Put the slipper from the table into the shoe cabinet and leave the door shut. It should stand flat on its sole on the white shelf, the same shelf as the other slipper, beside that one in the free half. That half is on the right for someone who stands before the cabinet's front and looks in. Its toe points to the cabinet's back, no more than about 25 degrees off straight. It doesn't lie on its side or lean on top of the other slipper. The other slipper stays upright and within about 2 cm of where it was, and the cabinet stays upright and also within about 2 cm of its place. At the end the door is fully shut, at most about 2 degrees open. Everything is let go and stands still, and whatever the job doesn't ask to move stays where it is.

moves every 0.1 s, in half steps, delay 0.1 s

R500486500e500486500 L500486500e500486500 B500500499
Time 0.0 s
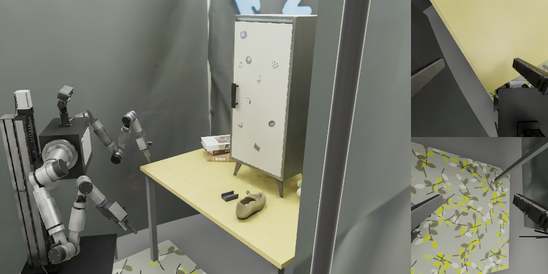C520 R415740596554583510562468428092e361734559 L410738795528596504511500401093e361725795 E500523

R502474498e498472498 L500472500e500472500
R502468498e480464499 L500468502e492466499
R502468498e454460500 L502468502e480462495
R500466498e452456498 L500464500e480458495
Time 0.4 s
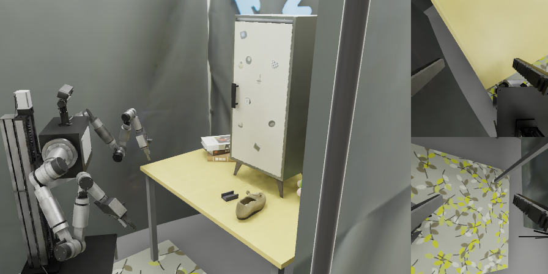C520 R415734596554583510562468428092e366731559 L410733794528596503511500401093e363722795 E500523

R500464498e464458497 L500464500e486458498
R501464496e476460499 L500464500e490460499
R504466497e458460498 L500466500e484460496
R502466498e460458499 L500464502e484458496
